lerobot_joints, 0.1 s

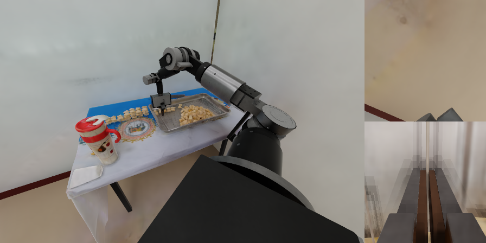R joints 16 79 -86 -42 -8 -65 24, 714 -646 23, 0 0 -100, 51 86 0, 1. L joints -12 52 -54 -99 -124 146 5, 415 539 304, -2 -1 -100, -100 0 2, 74. Torso joints 474. Base. Head -55 36. Camera 105 -46 556, 46 -67 -59, -82 -57 0
{"right_j1.pos": 16.2, "right_j2.pos": 78.8, "right_j3.pos": -86.0, "right_j4.pos": -41.7, "right_j5.pos": -7.9, "right_j6.pos": -64.6, "right_j7.pos": 24.1, "right_grip.pos": 2, "left_j1.pos": -11.9, "left_j2.pos": 51.6, "left_j3.pos": -54.1, "left_j4.pos": -98.8, "left_j5.pos": -124.1, "left_j6.pos": 145.7, "left_j7.pos": 5.1, "left_grip.pos": 100, "t1.pos": 474.0, "forward.pos": 0.0, "left.pos": 0.0, "turn_left.pos": 0.0, "pan.pos": -55.0, "tilt.pos": 35.5}

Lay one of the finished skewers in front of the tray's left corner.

{"right_j1.pos": 18.3, "right_j2.pos": 78.9, "right_j3.pos": -86.3, "right_j4.pos": -41.3, "right_j5.pos": -7.8, "right_j6.pos": -67.1, "right_j7.pos": 24.1, "right_grip.pos": 0, "left_j1.pos": -11.9, "left_j2.pos": 51.6, "left_j3.pos": -54.1, "left_j4.pos": -98.8, "left_j5.pos": -124.1, "left_j6.pos": 145.7, "left_j7.pos": 5.1, "left_grip.pos": 100, "t1.pos": 474.0, "forward.pos": 0.0, "left.pos": 0.0, "turn_left.pos": 0.0, "pan.pos": -54.9, "tilt.pos": 35.5}
